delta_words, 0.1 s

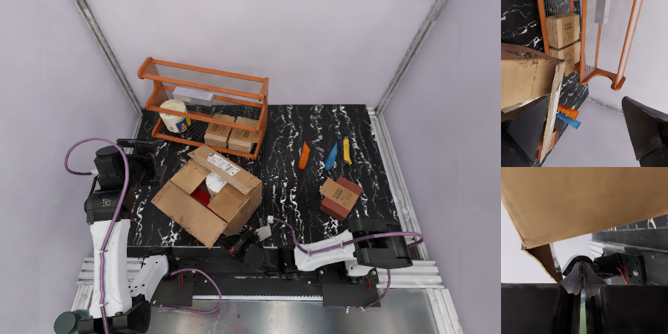R -111 835 233, -71 31 63, 22 95 -22, 0. L -282 644 432, 0 50 86, 9 -86 50, 88. Camera 975, -2 86 51, 100 2 0

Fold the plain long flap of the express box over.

R left 23 up 52 away 4 tipleft 1 L right 0 open 1
